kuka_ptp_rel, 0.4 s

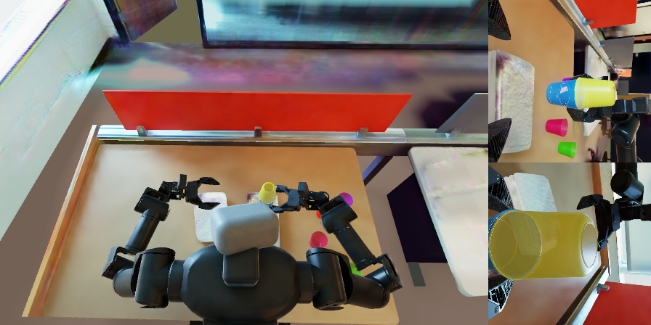R joints 3 -51 14 -114 -29 14 51, 389 -111 209, 24 89 -40, 96 -27 -2, 72. L joints -7 39 -14 -97 22 6 -69, 407 93 210, 7 -96 -28, -100 -8 0, 92. Camera -81 -2 1327, 51 -1 -86, 0 -100 1

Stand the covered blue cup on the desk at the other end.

R: PTP_REL {A1 -16.55, A2 10.95, A3 11.72, A4 6.38, A5 7.53, A6 5.42, A7 9.16}
R: GRIP(69.0)
L: GRIP(92.4)
